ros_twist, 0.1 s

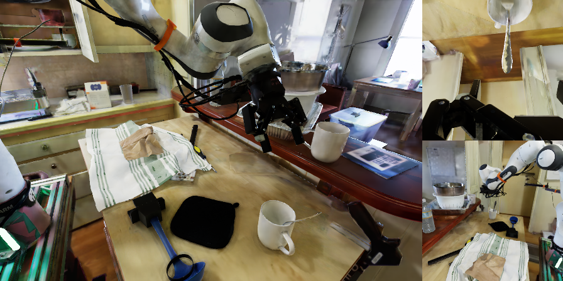R 605 -310 267, 0 -63 -78, 100 0 0, 88. Camera 291 -580 483, 40 79 -47, 90 -44 3

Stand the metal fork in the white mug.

twist: {linear: {x: 0.000, y: 0.000, z: 0.000}, angular: {x: 0.00, y: 0.00, z: 0.00}}
gripper: {position: 0.088}
